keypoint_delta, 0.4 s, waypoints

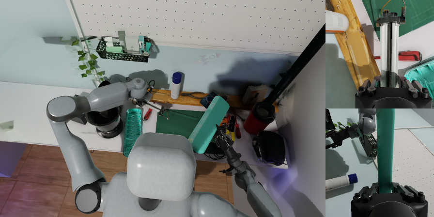R 287 861 473, -51 -45 73, 37 -88 -29, 29. L -92 1005 722, 9 93 37, -45 36 -82, 39. Camera 1119, 2 83 56, 100 -2 0

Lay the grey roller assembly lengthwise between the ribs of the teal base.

R500500500511475492490526508 L487496432512493504491527430
